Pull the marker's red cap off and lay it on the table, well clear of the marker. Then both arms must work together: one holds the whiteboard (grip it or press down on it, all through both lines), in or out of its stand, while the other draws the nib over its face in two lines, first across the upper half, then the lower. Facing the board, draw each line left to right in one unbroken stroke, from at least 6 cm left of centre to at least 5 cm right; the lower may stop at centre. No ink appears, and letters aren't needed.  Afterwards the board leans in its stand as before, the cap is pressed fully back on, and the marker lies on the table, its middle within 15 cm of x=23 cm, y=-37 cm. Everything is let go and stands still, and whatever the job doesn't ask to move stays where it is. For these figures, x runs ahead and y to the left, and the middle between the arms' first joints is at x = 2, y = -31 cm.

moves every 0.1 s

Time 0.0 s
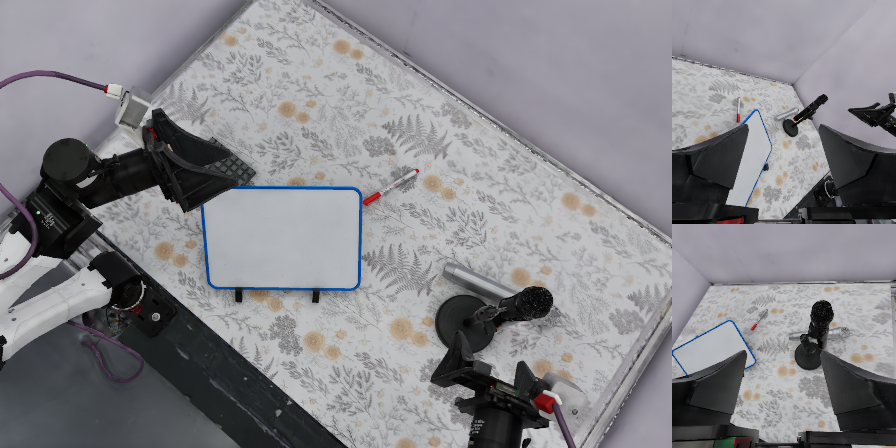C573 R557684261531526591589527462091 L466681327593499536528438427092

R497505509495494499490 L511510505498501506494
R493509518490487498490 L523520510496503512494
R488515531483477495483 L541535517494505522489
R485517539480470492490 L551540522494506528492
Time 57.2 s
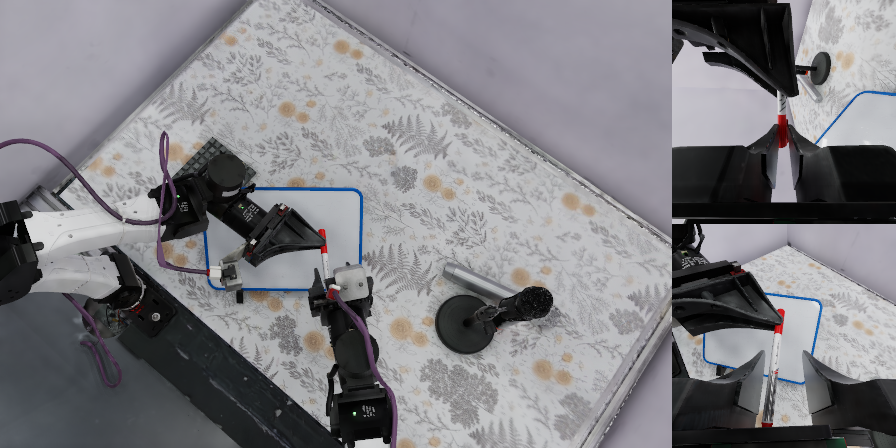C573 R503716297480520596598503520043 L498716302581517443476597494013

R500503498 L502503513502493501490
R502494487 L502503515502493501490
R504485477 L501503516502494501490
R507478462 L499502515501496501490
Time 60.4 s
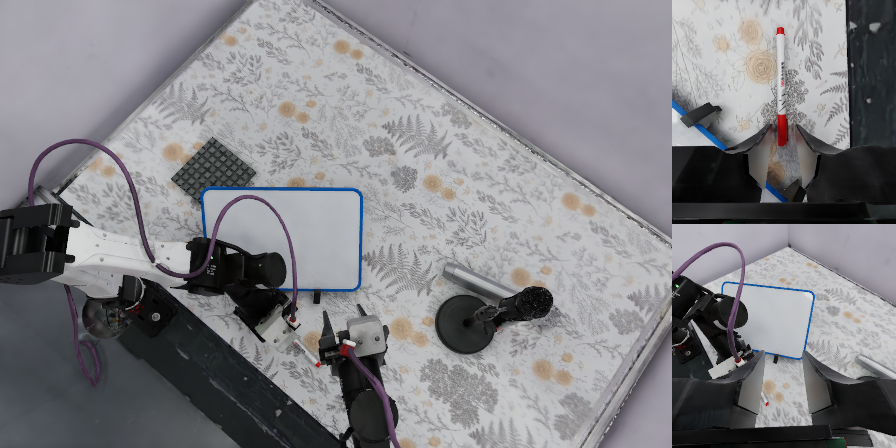C573 R507706278479520596598504520043 L477765277546576454429499429031

L499504498
L499502500
hold
hold
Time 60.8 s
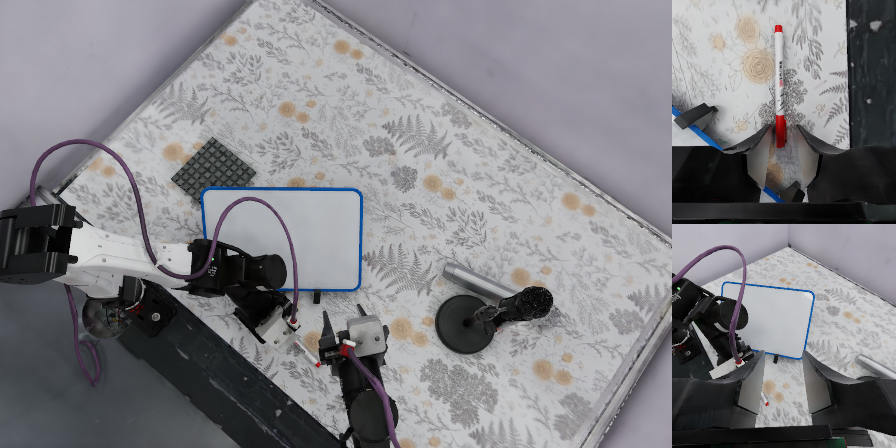C573 R507706278479520596598504520043 L477766276545576454430499429033

L499490500
L499479501
L497464503
L497449506
L495445510
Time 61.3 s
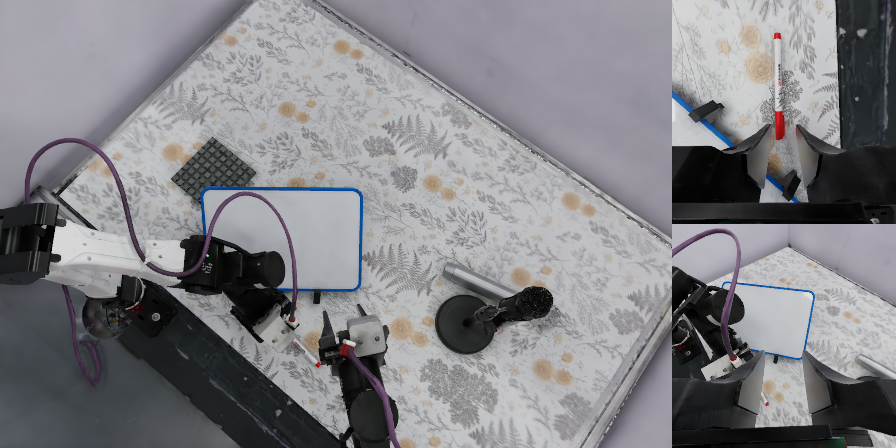C573 R507706278479520596598504520043 L477758276546576454430499429033

L488452512
L486471511
L487484505499502502500
L492490500499503501500
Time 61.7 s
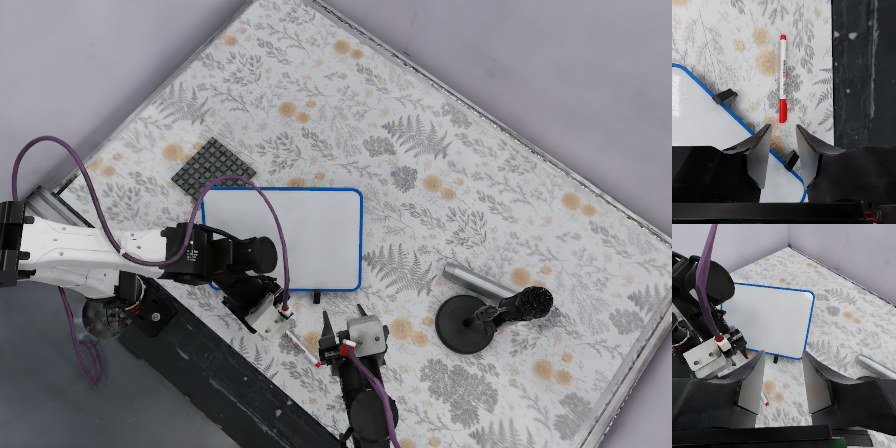C573 R507706278479520596598504520043 L475751280546577456431499427033

L496489499499503500500
L499488499498503498500
L500488499498502498500
L502488499498502497500
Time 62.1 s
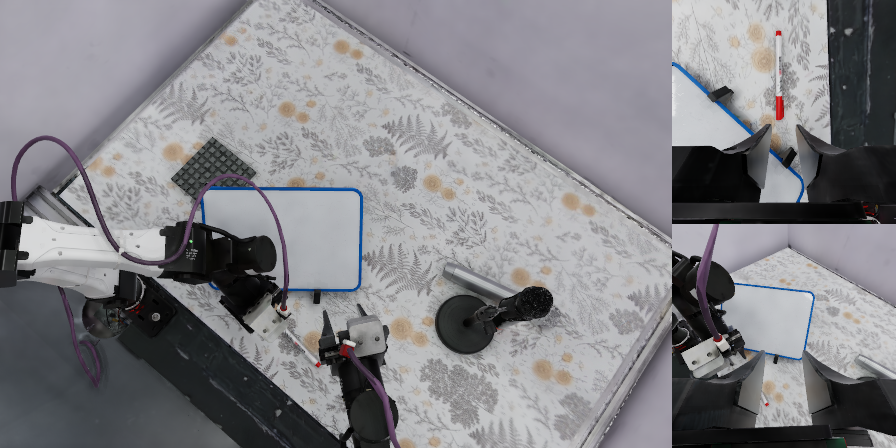C573 R507706278479519596598504520043 L473751279544577455430498428033

L502490499499501497500
L502494499
hold
hold
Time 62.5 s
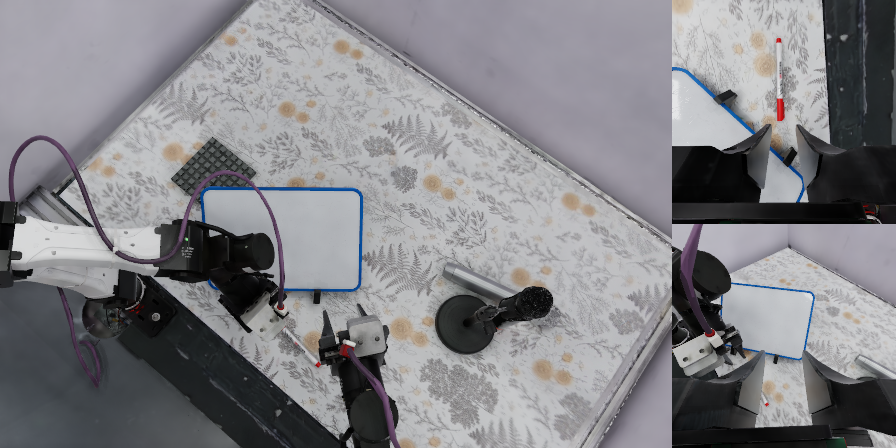C573 R507706278479519596598504520043 L474748279546576453429499429033

hold
hold
hold
hold
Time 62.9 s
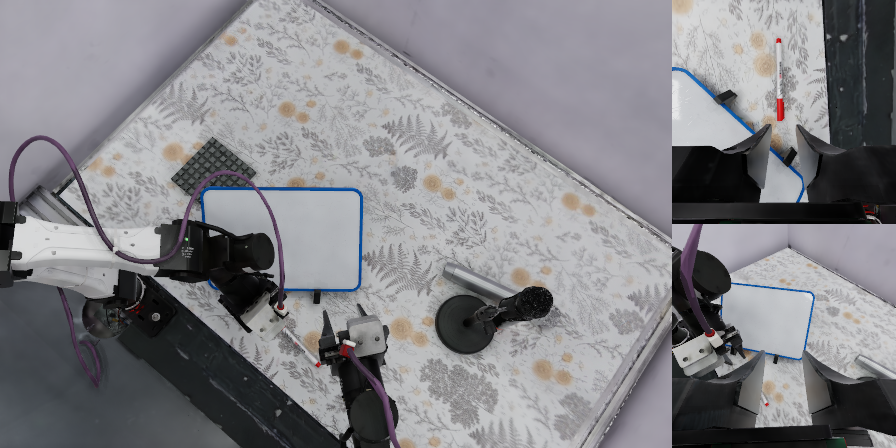C573 R507706278479519596598504520043 L474748279546576453429499429033

hold
hold
hold
hold
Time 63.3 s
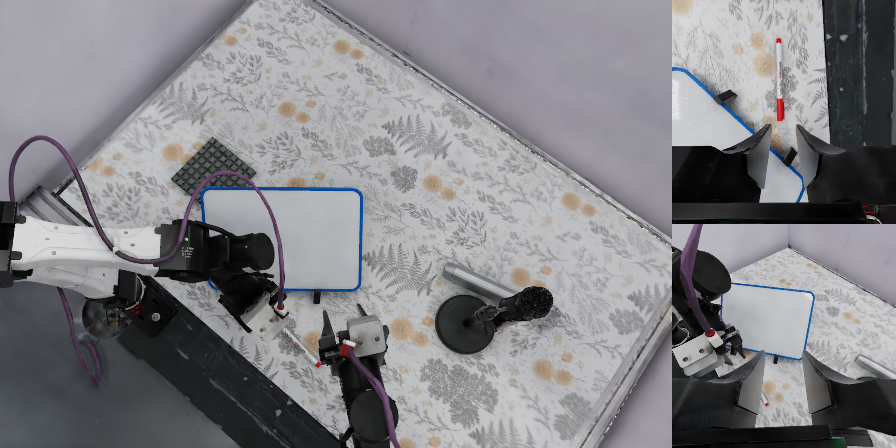C573 R507706278479519596598504520043 L474748279546576453429499429033

hold
hold
hold
hold
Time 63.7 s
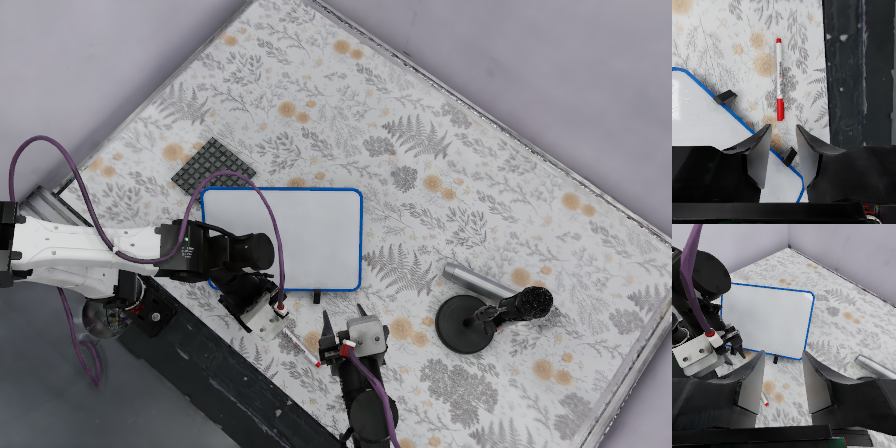C573 R507706278479519596598504520043 L474748279546576453429499429033

done
